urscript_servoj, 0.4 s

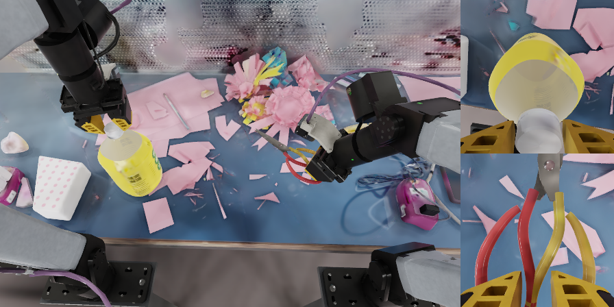R joints 13 65 40 -42 -20 -39, 226 -161 104, 28 41 -87, 83 -56 0, 16. L joints -5 84 82 -86 0 -19, 246 247 200, 3 0 -100, 23 -97 1, 31. Camera -83 -3 566, 59 4 -81, 3 -100 -2
servoj([0.2233, 1.1424, 0.6946, -0.7318, -0.3465, -0.6781]) # right
rq_move(210) # right
servoj([-0.0917, 1.4691, 1.4265, -1.4975, 0.0004, -0.3274]) # left
rq_move(170) # left

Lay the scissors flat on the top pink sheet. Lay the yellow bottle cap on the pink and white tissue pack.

servoj([0.3927, 1.3911, 0.8898, -0.6145, -0.2528, -0.4607]) # right
rq_move(255) # right
servoj([-0.0874, 1.4861, 1.4220, -1.5109, 0.0029, -0.3144]) # left
rq_move(255) # left
